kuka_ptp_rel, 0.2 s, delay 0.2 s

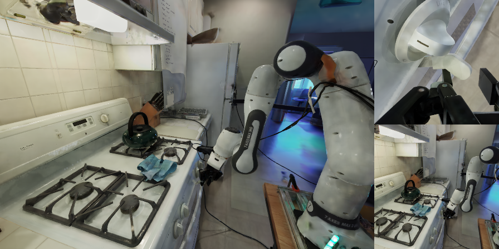R joints -31 24 6 -151 -23 193 -127, 452 -134 -113, 31 1 -95, -77 -59 -25, 34. Camera 358 522 451, 29 -90 -33, -95 -32 4

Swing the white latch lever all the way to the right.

PTP_REL {A1 -1.15, A2 0.28, A3 0.79, A4 0.82, A5 -0.26, A6 -0.69, A7 -0.22}
